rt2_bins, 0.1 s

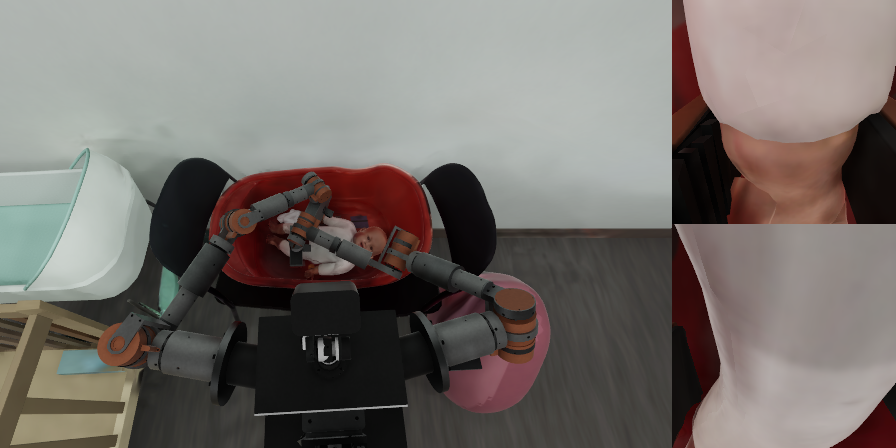R 423 117 49, 31 10 -95, -95 4 -31, 60. L 559 9 54, 3 -12 -99, -90 43 -8, 29. Camera -140 -8 1303, 47 -3 -88, -6 -100 0

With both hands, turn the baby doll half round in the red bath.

0 128 128 128 128 128 128 185 128 128 128 128 128 128 255
